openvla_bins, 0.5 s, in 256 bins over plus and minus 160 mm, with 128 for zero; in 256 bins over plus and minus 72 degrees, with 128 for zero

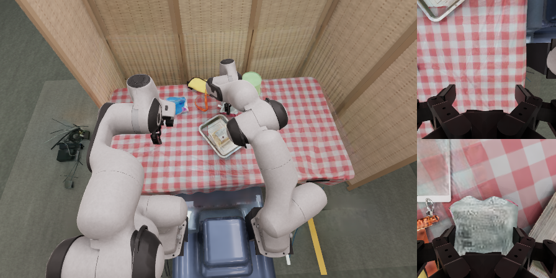R 136 -188 1352, 13 62 78, -34 76 -55, 76. L -207 -24 943, 0 46 89, 0 89 -46, 85. Camera 1132, -1 -46 -89

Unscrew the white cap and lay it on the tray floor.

127 104 58 130 125 131 110 180 96 158 112 142 126 211
